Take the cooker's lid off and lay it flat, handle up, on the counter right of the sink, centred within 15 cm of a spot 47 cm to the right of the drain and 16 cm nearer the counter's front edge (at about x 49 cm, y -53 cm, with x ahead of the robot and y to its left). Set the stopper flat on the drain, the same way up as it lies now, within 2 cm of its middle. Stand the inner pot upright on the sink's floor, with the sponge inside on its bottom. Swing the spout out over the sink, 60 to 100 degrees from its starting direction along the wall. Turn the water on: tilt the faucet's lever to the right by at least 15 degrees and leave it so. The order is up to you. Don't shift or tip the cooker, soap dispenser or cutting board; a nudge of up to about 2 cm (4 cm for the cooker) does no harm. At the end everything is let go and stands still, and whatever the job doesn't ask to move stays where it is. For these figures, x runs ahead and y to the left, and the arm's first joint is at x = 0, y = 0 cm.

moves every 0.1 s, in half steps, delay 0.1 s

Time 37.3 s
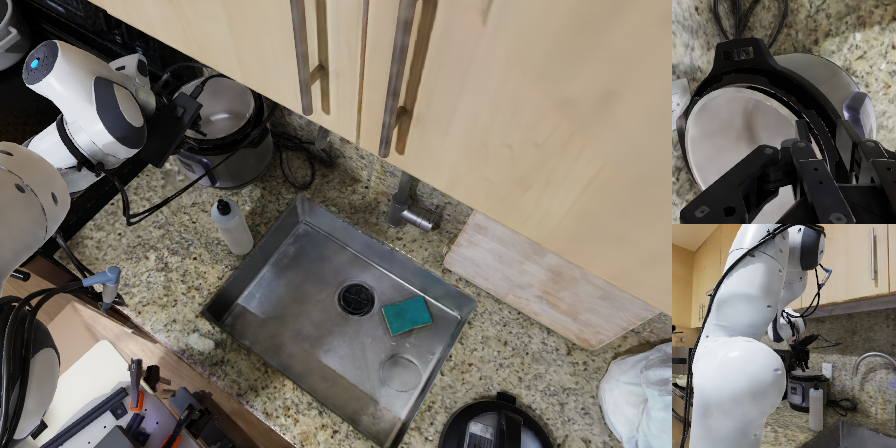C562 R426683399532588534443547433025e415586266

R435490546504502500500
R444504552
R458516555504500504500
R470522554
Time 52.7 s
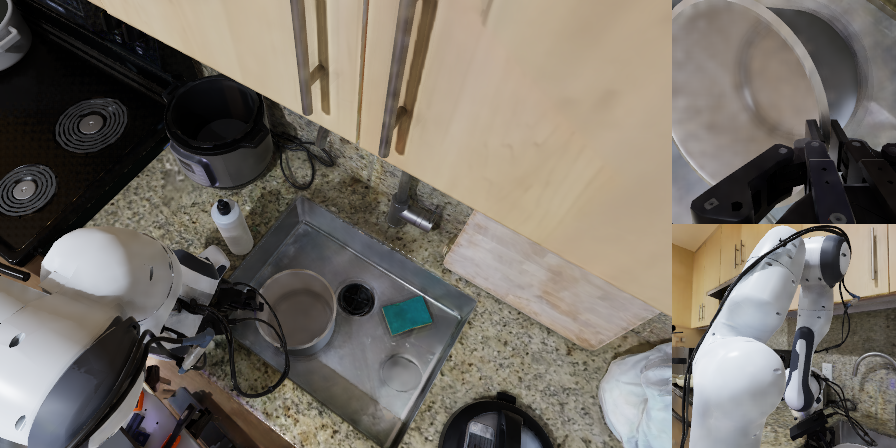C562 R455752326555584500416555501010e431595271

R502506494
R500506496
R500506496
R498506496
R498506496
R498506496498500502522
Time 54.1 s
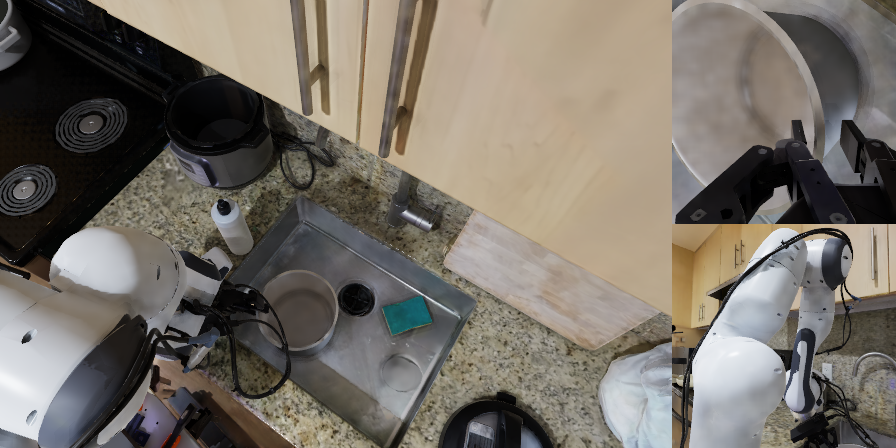C562 R455754325555583499417555501032e432596272

R496494502
R496494500
R498494500
R494484496
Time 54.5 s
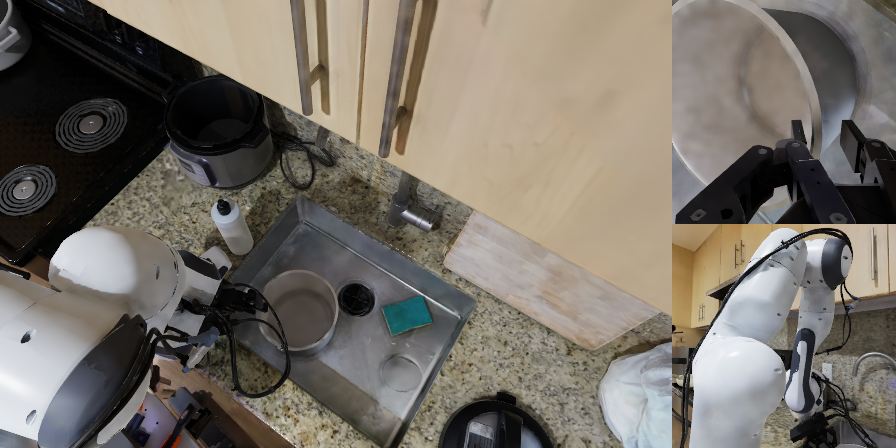C562 R455753326555584499416555501032e432595272

R491476491
R477456488
R465440485
R469428480498508502540
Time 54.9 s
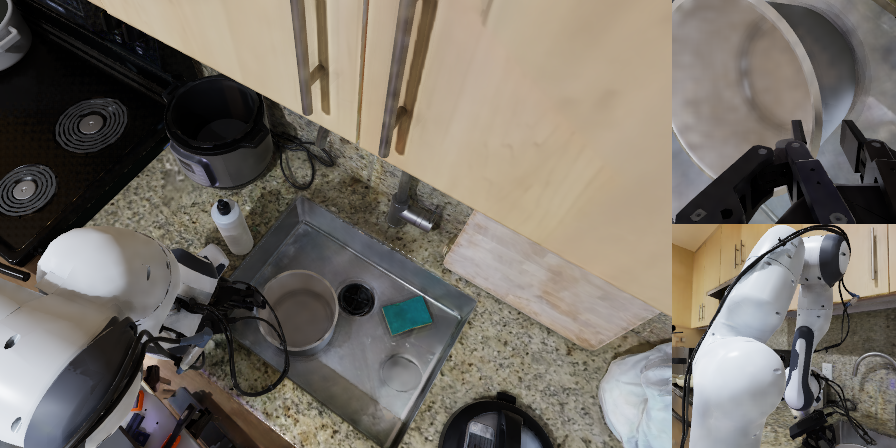C562 R453751327554584501416554501032e430593270

R482420475500512502540
R520434467504522506540
R555452460505530510540
R579470457507534515536
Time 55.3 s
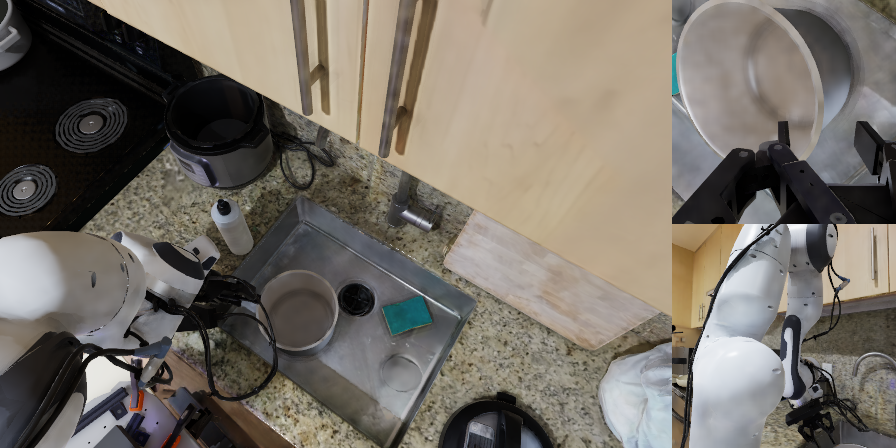C562 R452741326553585500415553508056e422587264

R589484462507536517527
R590496470509536519519
R587500484509536517510
R584502496509534517500
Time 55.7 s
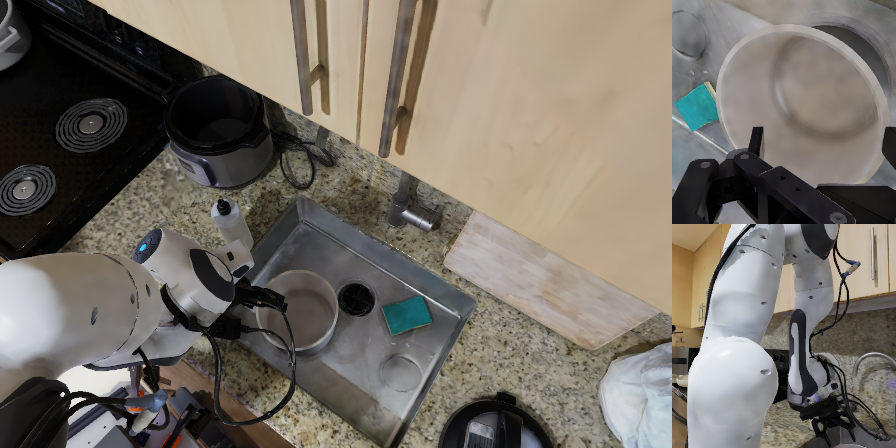C562 R466737321547588495415546525087e423585258

R586506504509532517500
R587514510509530517500
R585522512507530517500
R587528514507530517500
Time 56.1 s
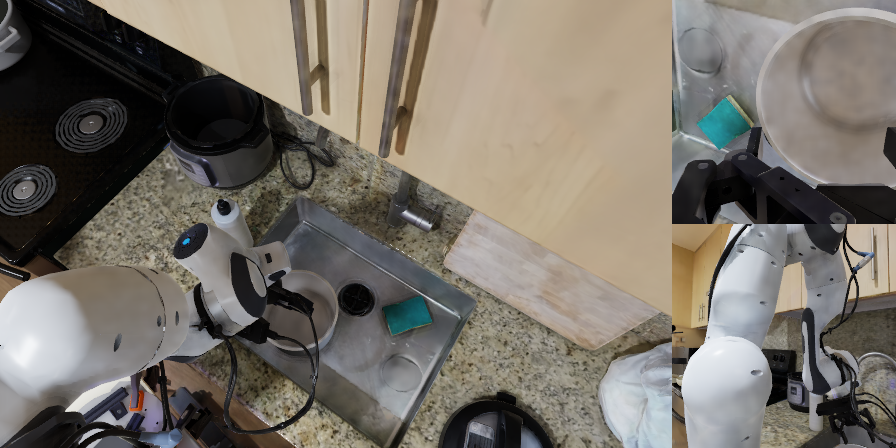C562 R480734321541591493418540541088e428586256

R587532516507530519500
R587532518507528519500
R589534518509528517500
R591536518509530517500
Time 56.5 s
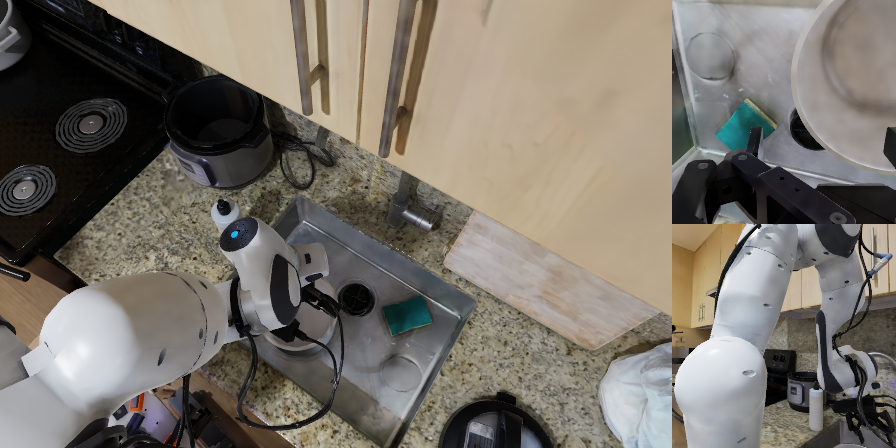C562 R494735322535593492423533554088e435589257

R589538520507528517500
R589544520507530519500
R589548518507530519500
R585552514505530518500
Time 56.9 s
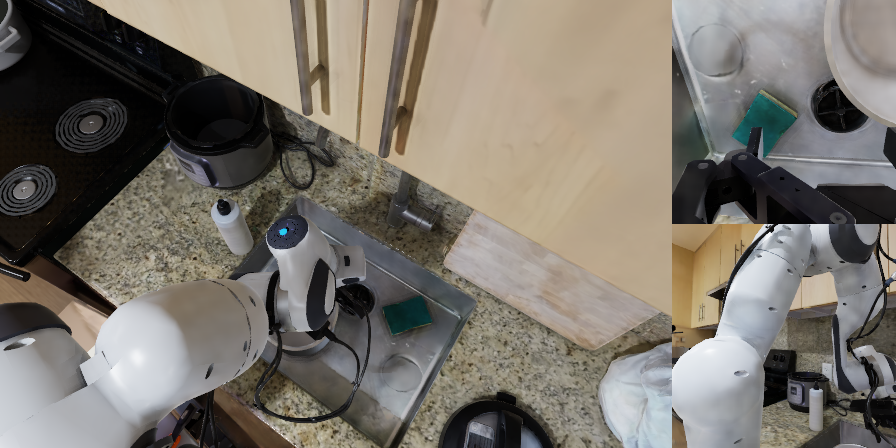C562 R508736324529595494429526566088e443594257

R585560512503530518500
R583566514503532520500
R579570514503530520500
R577578513502530522500
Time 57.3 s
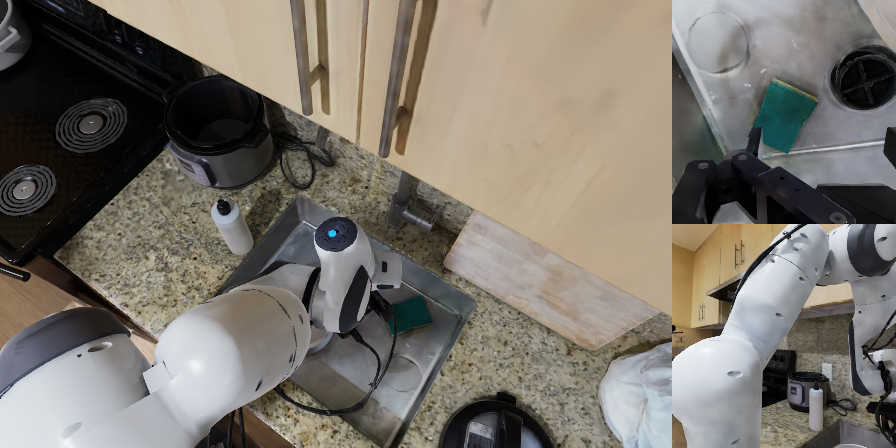C562 R522740325523597495439518577088e452601257

R573586513502530522500
R569590513502530522500
R565598513504530522500
R557602512504530522500
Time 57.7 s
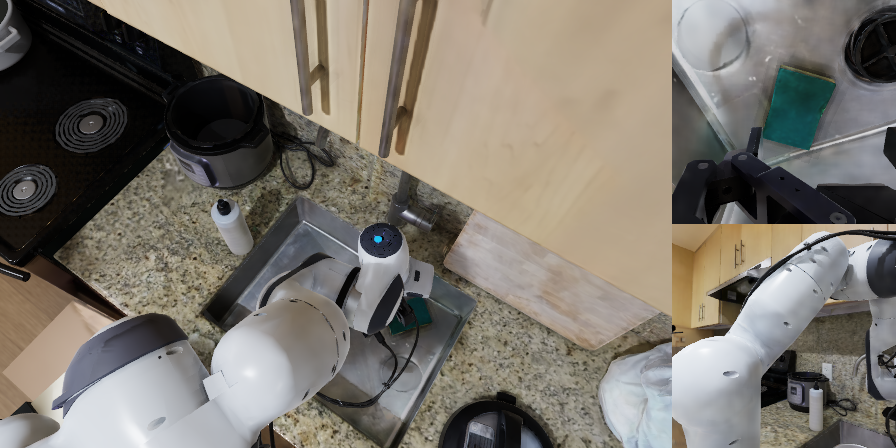C562 R534747326516599497450511586088e462611258

R549600512502528522500
R533586508501520520500
R523578510499516518500
R515570509499514516500
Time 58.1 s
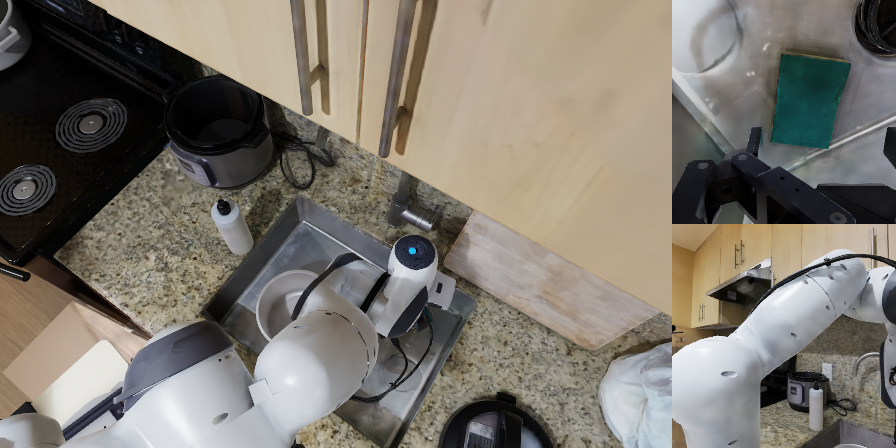C562 R543756327510599499460505592088e469623259

R510564507499512516500
R506560504499512516500
R500556504497510516500
R498552502497508514500
